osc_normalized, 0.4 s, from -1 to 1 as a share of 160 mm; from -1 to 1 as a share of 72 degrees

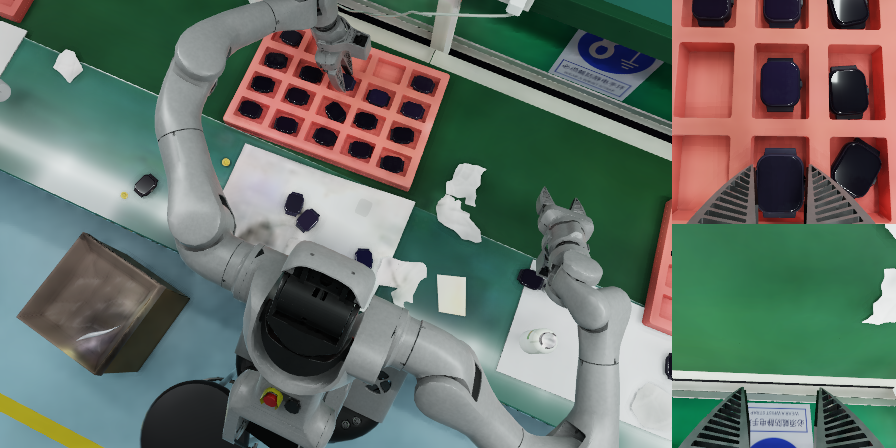R 456 -367 173, 71 3 -71, -5 100 0, 61. L 589 217 47, 1 -20 -98, -100 -6 0, 43. Camera -70 -63 1392, 21 10 -97, 41 -91 -1

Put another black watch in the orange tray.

[0.000, 0.000, 0.000, 0.000, 0.000, 0.000, -0.03, -0.001, -0.003, -0.022, 0.000, 0.000, 0.000, 0.10]
